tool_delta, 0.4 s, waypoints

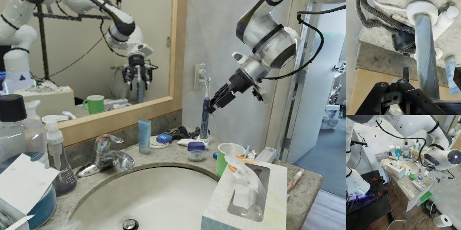R 142 244 787, -67 74 9, -13 0 -99, 65. Camera 386, 1 33 94, 100 -4 0

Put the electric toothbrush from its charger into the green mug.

R500495511501501502500
